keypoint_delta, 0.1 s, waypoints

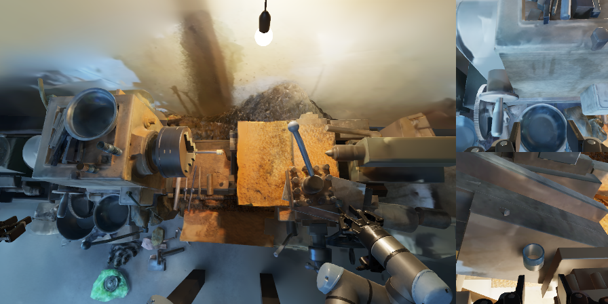R 318 842 -11, -22 79 57, -97 -11 -21, 37. L -752 684 -40, 2 88 48, 100 0 -3, 50. Camera 1051, -11 97 24, 99 11 0

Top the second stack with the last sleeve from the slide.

R504504502504499502496499499 L501500500502499501493498501
